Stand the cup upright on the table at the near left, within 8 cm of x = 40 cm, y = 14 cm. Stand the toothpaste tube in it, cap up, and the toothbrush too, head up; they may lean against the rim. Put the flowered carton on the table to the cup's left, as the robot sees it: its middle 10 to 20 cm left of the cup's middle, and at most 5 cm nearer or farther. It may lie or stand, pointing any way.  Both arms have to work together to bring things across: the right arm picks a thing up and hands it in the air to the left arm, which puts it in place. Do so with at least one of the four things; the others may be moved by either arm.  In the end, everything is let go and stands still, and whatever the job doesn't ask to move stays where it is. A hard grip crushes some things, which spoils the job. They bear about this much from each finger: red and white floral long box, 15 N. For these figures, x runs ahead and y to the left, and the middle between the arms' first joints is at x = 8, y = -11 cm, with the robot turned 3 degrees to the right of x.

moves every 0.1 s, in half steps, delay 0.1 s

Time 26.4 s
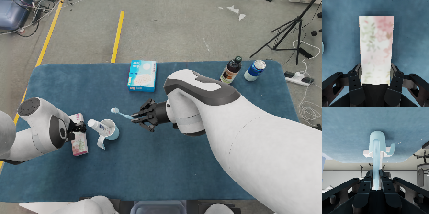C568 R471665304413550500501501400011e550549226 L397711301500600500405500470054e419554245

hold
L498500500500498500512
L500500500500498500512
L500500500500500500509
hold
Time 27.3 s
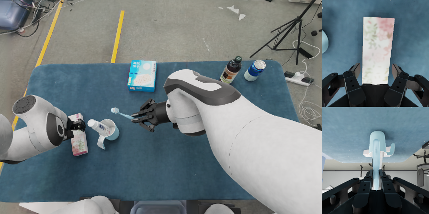C568 R471665304413550500501501400011e550549226 L397705301502600499407501463066e422552239

L508372500491472487500
L508368498491468487500
L518372497489466487500
L526376498489466487500
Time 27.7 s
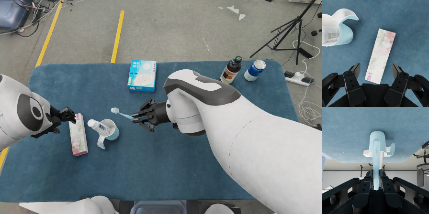C568 R471665304413550500501501400011e550549226 L398679301511599494418506443066e432547219

L534406502489470489500
L536430502491474491500
L542454501491470489500
L546454503491466487500
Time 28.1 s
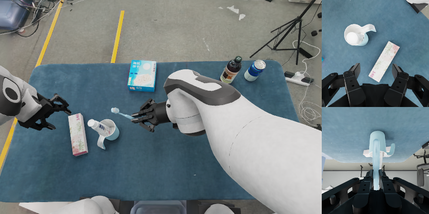C568 R471665304413550500501501400011e550549226 L405661301521597491434508426066e437548209

L564456504489460485500
L583458507487454483500
L599470508487452481500
L601476508487450481500
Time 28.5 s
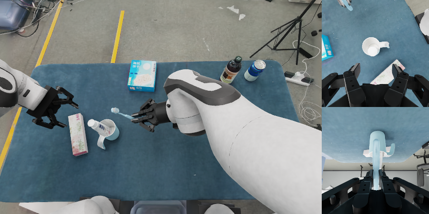C568 R471665304413550500501501400011e550549226 L419653303535593492461507408066e440548205

L599484508487452483500
L597484506489456485500
L586484505493470488500
L576486501498482492500
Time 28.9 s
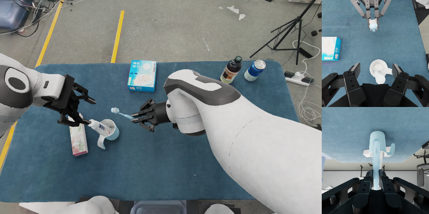C568 R471665304413550500501501400011e550549226 L439649304548588498494501400066e442549200

L580486501498492498500
L588484501
L574486500
L548490499
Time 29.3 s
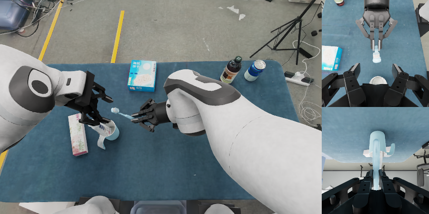C568 R471665304413550500501501400011e550549226 L454646305550587499499499400066e444551195

L516498499
L506500500
hold
hold
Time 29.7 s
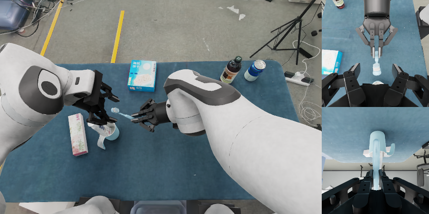C568 R471665304413550500501501400011e550549226 L459645305550587499499499400066e445551193

hold
L502500498500500500460
L500500498500500500460
L500498500500500500460
L500498500500500500460
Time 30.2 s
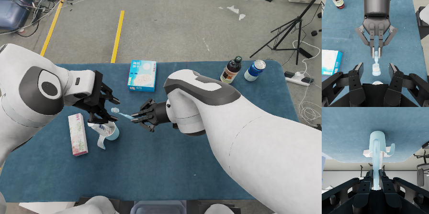C568 R471665304413550500501501400011e550549226 L460645305550587499499499400053e445551193

L500498500500500500460
L500498500500500500466
L500500500500500500475
L500500500500500500485
